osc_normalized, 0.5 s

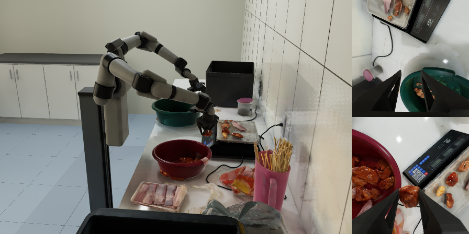R 468 -83 162, -11 35 -93, 65 73 19, 42. L 428 331 209, 39 -1 -92, -85 -38 -36, 44. Camera 497 -1749 847, -10 93 -34, 99 11 0

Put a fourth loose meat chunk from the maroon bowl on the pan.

[0.288, 0.206, 0.007, 0.041, -0.041, -0.165, 0.12, 0.000, 0.000, 0.000, 0.000, 0.000, 0.000, -0.01]
